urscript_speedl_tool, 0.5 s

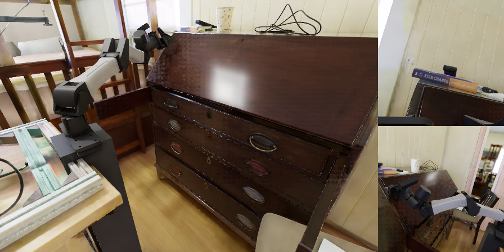R -109 88 1179, 66 -41 62, 59 -23 -78, 74. Camera 303, -1 49 87, 100 2 0

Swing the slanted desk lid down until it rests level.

speedl(in_tool([0.037, 0.025, -0.014, 0.01, -0.01, -0.03]), a=5)
rq_move(0)
